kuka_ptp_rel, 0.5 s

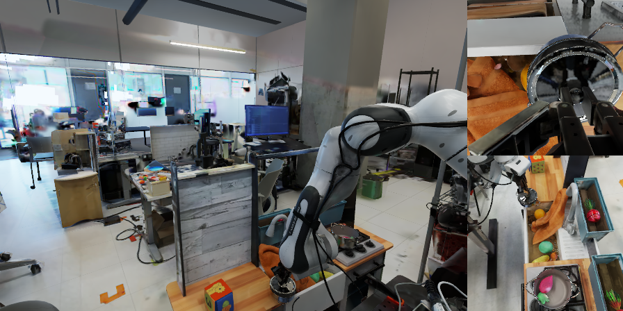R joints 9 52 -1 -119 11 187 -2, 583 48 221, 24 -1 -97, 3 100 0, 18. Camera 8 585 886, 85 -47 -22, -49 -87 0

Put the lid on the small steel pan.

PTP_REL {A1 -0.52, A2 1.78, A3 0.43, A4 1.12, A5 0.02, A6 0.75, A7 -0.26}
GRIP(0.0)
